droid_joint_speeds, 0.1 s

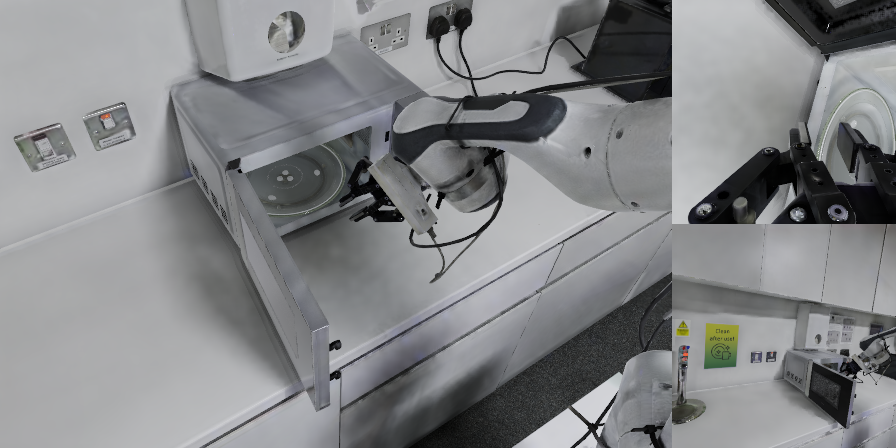R joints 40 -8 -38 -136 57 149 18, 585 76 155, 47 49 -74, 72 28 64, 28. Camera -6 468 869, 58 -35 -73, -52 -86 0

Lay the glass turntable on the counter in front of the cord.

[-0.04, 0.30, -0.15, 0.17, 0.93, -0.11, -1.03, 0.69]
